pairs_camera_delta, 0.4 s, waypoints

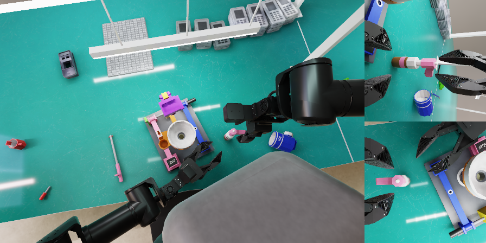R 202 33 752, -19 27 94, -2 -96 27, 46. L 132 105 818, 72 -55 42, 66 72 -21, 45. Camera 861, 0 -27 -96

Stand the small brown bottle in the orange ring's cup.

R: position x=-34 y=-48 z=-12 rotation rx=-9.4 ry=-10.4 rz=+10.1 grip=-1 | L: position x=+0 y=+0 z=+0 grip=+1
